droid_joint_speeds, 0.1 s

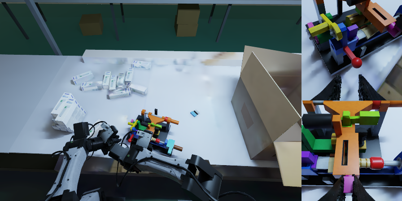R joints 66 103 73 -50 53 79, 267 33 142, 77 -25 -59, -32 -95 -2, 9. L joints 17 68 41 -37 51 53, 272 175 149, 48 -67 -57, -78 -62 7, 22. Camera -53 -8 872, 62 3 -78, 4 -100 -1

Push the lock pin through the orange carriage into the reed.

[0.06, 0.02, -0.01, 0.01, 0.04, 0.03, 0.69, 0.00, 0.00, 0.00, 0.00, 0.00, 0.00, 0.77]
